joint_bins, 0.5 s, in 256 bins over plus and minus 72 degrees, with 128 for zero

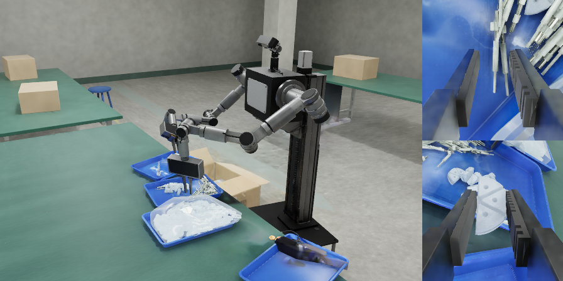R joints 136 -80 -98 -58 75 86 -109, 490 -87 139, 15 89 -44, 85 12 52, 19. L joints -144 -95 141 -50 -46 93 93, 509 176 48, -11 -12 -99, -71 71 -1, 20. Camera 942 1677 864, -32 -88 -34, -94 34 0

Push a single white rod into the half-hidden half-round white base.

107 134 145 118 144 107 87 0 129 128 128 130 128 126 129 56
